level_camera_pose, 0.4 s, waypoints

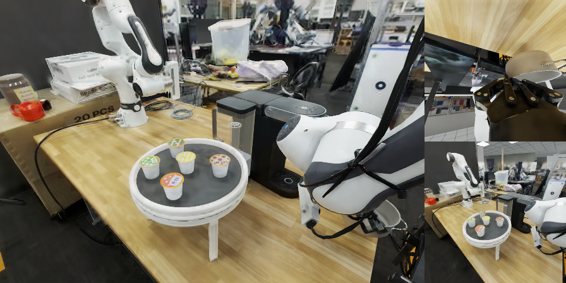R 389 429 322, 69 70 -17, 28 -4 96, 6. Camera 527, -1 50 87, 100 2 0
R597607331569570483528496596006

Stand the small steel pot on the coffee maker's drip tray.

R593608345570570513486496599000
